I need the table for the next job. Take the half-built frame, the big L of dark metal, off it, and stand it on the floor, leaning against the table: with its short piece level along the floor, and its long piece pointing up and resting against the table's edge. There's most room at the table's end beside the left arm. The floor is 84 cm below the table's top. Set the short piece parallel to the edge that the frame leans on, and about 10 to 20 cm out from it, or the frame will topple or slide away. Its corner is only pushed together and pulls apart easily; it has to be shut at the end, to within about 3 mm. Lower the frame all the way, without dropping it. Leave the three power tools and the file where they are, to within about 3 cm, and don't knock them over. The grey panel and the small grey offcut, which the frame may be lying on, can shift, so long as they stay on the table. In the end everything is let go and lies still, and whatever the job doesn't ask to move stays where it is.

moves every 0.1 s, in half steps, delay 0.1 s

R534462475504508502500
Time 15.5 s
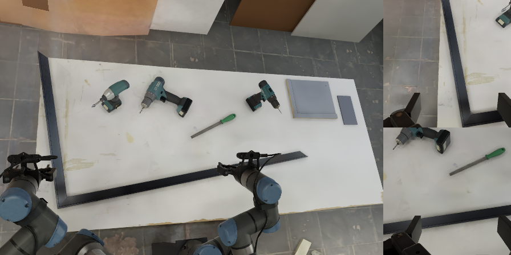C564 R632797325494588547599502511087 L452796309496587549600499510087

R606386404517524507500
R664324327527538510500
R617374363521528506500
R571422395512520503500
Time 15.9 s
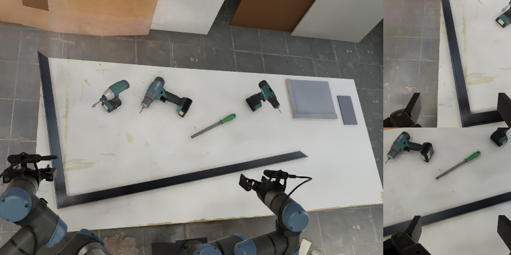C564 R650777306498582557600505496087 L452796309496587549600499510087

R524472458504508500500
R521476468504506502500
hold
hold
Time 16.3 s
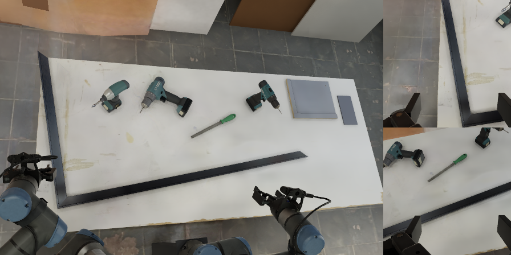C564 R656770297501580560599506490087 L452796309496587549600499510087

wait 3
L502502504
L507506513498506500500
L517512531496514498500
L528522550492522499500
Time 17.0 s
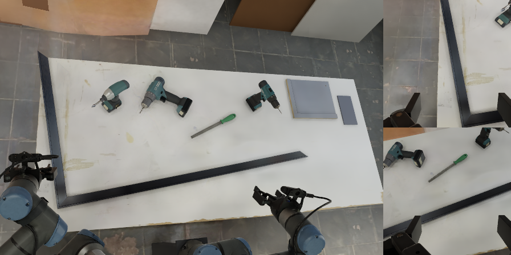C564 R656770297501580560599506490087 L452797310497587549600499508087

L542530567490528499500
L559540579488532501500
L578550592486538501500
L601564602484542501500
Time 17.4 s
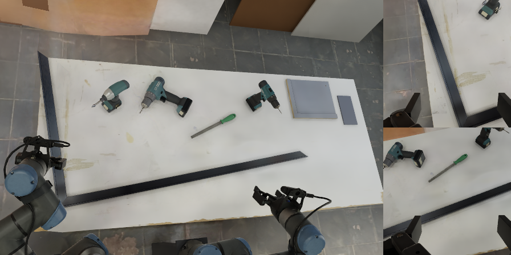C564 R656770297501580560599506490087 L461803323506590543599498489087

L626578605482546504500
L654594603482550506500
L681606595483552508500
L706620580483554510500
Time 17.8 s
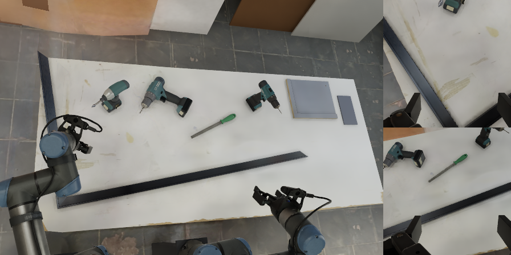C564 R656770297501580560599506490087 L485818341514595529592498460087

L728632560483556512500
L742644535485556513500
L752650508485554513500
L751654478487552515500
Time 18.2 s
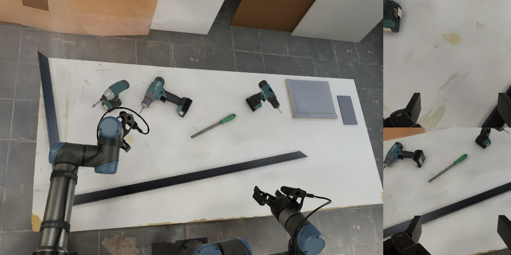C564 R656770297501580560599506490087 L527842351515598514572499431087

L745654452489550515500
L729652428491548515500
L707644414493544513500
L678632404495540512500
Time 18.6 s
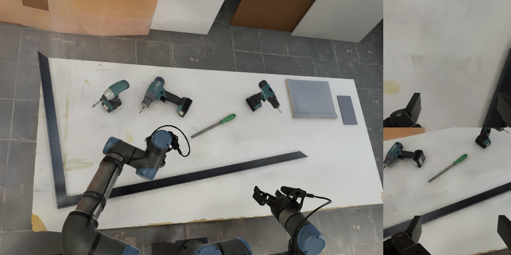C564 R656770297501580560599506490087 L571870342508600503547499412087

L648616407497534512500
L617596415499528510500
L584572432499520506500
L548544458498512504500
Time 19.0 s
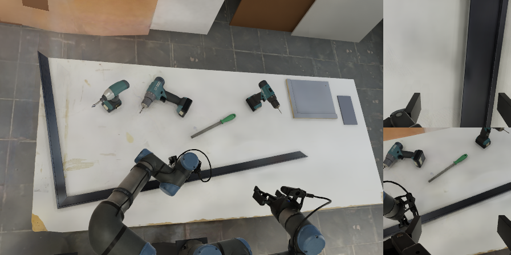C564 R656770297501580560599506490087 L597890325501600500528500404087

L521520482
L506506495
hold
hold
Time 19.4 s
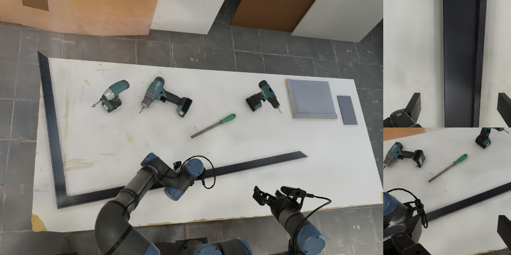C564 R656770297501580560599506490087 L602894322500600500524500403087

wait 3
L500500498502500500491
L502500496502502500491
L501498494502502500492
L504496496
L502498498500500498492
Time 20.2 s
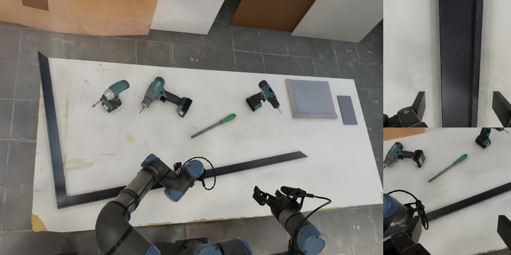C564 R656770297501580560599506490087 L602895321500600500523500403079

L500500500500500500491
L500502500500500500492
L498504500
L500506500
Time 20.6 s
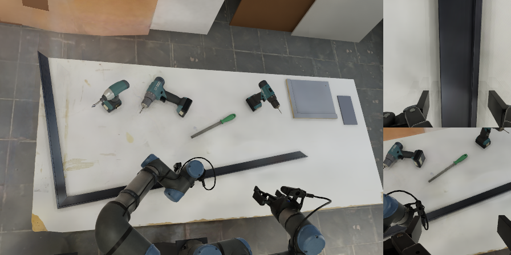C564 R656770297501580560599506490087 L602895321500600500523500403070

L500508498
L500506500500500500493
L500506500500500500493
L500506498500500500493
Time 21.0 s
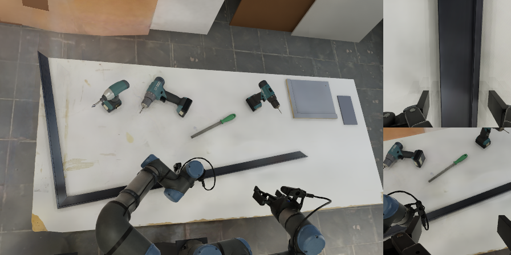C564 R656770297501580560599506490087 L602896321500600501523501403067

L500506498
L498506498
L498504500500500500460
L498502500500500500460
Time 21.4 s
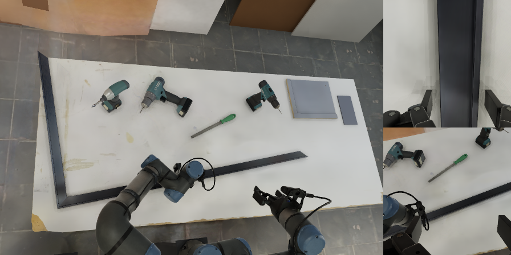C564 R656770297501580560599506490087 L602897321500600501523501403063

L500500500500500500460
L500502500500500500460
L500502500500500500460
L500502500500500500460
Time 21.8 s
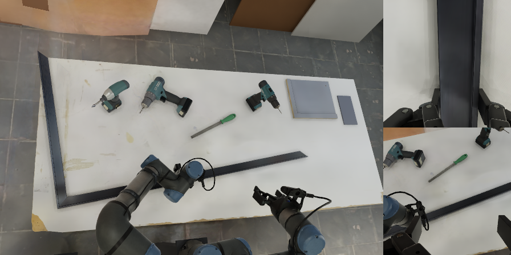C564 R656770297501580560599506490087 L602897321500600501523501403045

L498500500498500500460
L498500500
hold
hold
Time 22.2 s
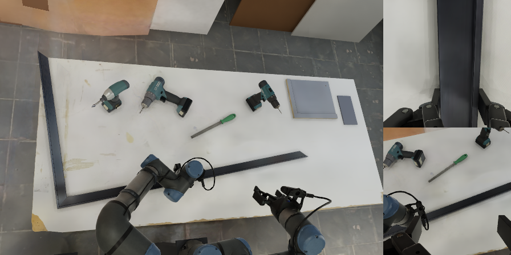C564 R656770297501580560599506490087 L602897321500600500523500403045

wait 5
L500494500502500498490
L500488500
L500472500501500494490
L500456502501500492490
